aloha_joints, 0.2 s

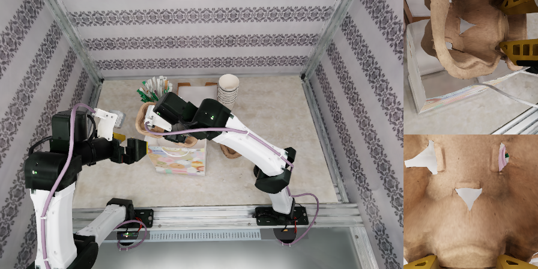R joints 67 115 144 -82 16 -17, 223 98 337, 49 42 -76, 87 -29 39, 34. L joints -8 54 95 -87 28 -1, 149 203 372, 54 -54 -64, -43 -84 34, 93. Camera -161 0 948, 50 1 -87, -1 -100 -1
[-0.148, 0.938, 1.655, -1.519, 0.492, -0.014, 1.00, 1.170, 2.008, 2.508, -1.423, 0.281, -0.299, 0.36]

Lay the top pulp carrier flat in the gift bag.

[-0.148, 0.938, 1.655, -1.519, 0.492, -0.014, 1.00, 1.137, 2.021, 2.441, -1.420, 0.161, -0.353, 0.32]
